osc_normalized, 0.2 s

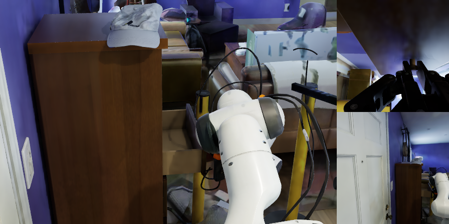R 801 176 -56, 62 79 -2, 0 2 100, 16. Camera -639 126 749, 89 11 -44, 12 -99 0

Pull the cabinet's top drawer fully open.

[0.044, -0.168, 0.000, 0.000, 0.000, 0.000, 1.00]
